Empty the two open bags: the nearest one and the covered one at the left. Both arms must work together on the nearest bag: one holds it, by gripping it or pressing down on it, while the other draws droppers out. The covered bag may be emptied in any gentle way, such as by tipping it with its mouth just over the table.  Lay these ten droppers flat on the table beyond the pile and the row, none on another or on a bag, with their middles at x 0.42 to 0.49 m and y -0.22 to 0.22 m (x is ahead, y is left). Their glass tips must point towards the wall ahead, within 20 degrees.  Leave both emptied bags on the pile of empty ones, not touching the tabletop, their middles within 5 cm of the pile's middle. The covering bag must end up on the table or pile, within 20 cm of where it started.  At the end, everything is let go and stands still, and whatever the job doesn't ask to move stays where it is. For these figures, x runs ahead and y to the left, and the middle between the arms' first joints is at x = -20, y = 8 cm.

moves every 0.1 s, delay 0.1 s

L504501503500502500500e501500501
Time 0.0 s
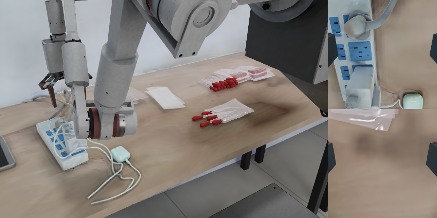C530 R614619545484597520584503555078e669606491 L432614458499600501584501554079e460593402

R498498501 L520507511500509499500e507502503
R497498501 L536512520499517499500e512504505
R498499501 L553515527499524499500e516505508
L569517531500529499500e521506510
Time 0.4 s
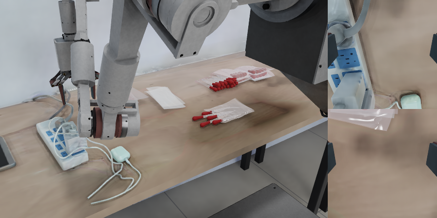C530 R614619545484597520584503555078e669606492 L440615464497600501592502538079e463593404

L582518531500534498500e525506511
L592517528500537498500e527505513
L600515522501538498500e529505513
L603513514502538497500e530505512
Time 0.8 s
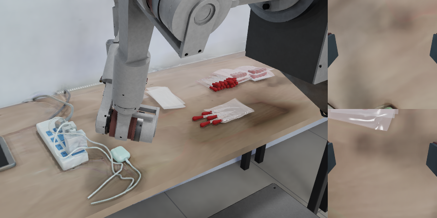C530 R614619545484597520584503555078e669606492 L475622477499600502599502487079e472595408

L602510506502537497500e530504511
L597507498502535498500e529502510
L587505493502531498500e527502509
L572503490502526498500e523501506
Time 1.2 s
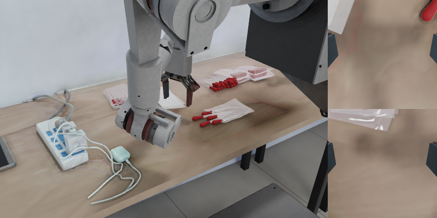C530 R614619545484597520584503555078e669606492 L516626480503600505578501437079e484596413

L554501490502519498500e517501504
L533501493501511498500e511501502
L515501496500504499500e506500501
L506500497
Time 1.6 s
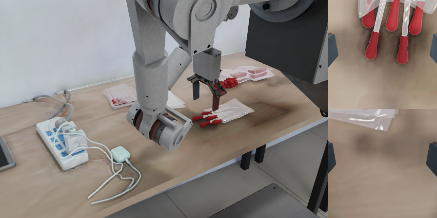C530 R614619545484597520584503555078e669606492 L534626478505600507561502420079e490597415

L505500498
L504501499
L504501498
L504501498
L503500499
L502500499
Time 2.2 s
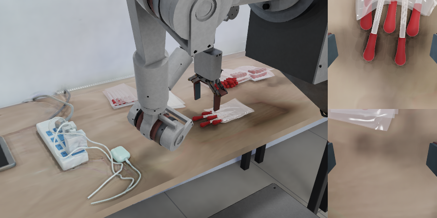C530 R614619545484597520584503555078e669606491 L535626478506600507560502420079e490597415

hold
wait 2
R489507489497501499500e490502496
R460522461491502498500e466506484
R428531428486501496500e440508470
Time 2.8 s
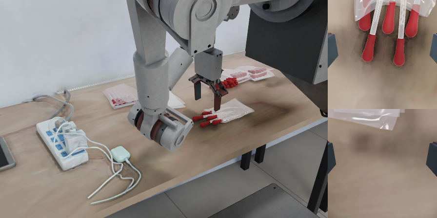C530 R612620544485597519585503553078e667606491 L535626478506600507560502420079e490597415

R411526405485500493500e423503460
R414512400490499491500e422496457
R430499412496498492500e436491461
R456494442499498496500e460491474
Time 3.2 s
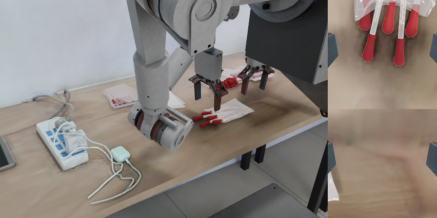C530 R576631503497600500586502550078e637608475 L535626478506600507560502420079e490597415

R483496477e485496489
R497499496
hold
hold
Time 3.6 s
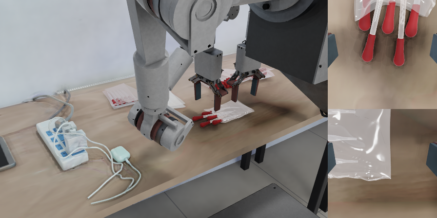C530 R568629493499600500586501552078e628606469 L535626478506600507560502420079e490597415

hold
R499501501500500500460 L498502496500501500460
R497502502500500500460 L496503492500501500460
R497503502500500500460 L496503491500501500460
R498502501500500500464e502500509 L497502494500500500473e508506491
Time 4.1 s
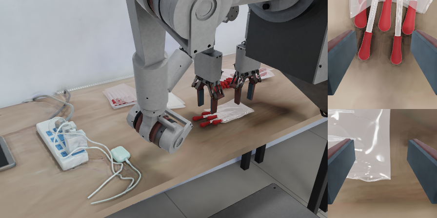C530 R568630493500600499586500552041e628606469 L535627476507600506560501420043e490598413

R498501501500500500479e503500511 L497502494499500500489e512507490
R499502502500500500492 L500503493
R499502501 L498502494
R498501501 L498502494500501500500
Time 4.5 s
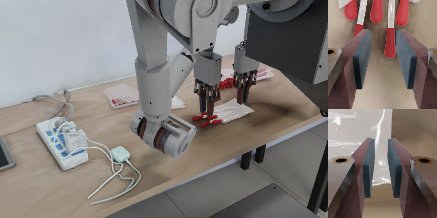C530 R567631494500600499586501551012e629606472 L535628473507600505559500419024e492600410

R498501501 L498502495
Re502500510 L498501496e509505492
R500502501e504500511 L498501497e512506491
R500503502 L500502496
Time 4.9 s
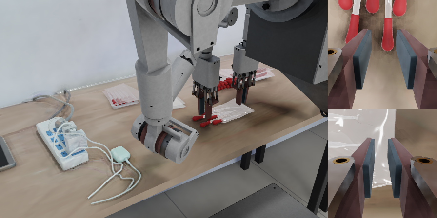C530 R566631494500600498586501551012e629606473 L533629470506600505558501419024e493601407

R500503500 L499502496500501500500
R500502500 L499501497
R500502500 L499501497
R500502500 L499501497e508504493
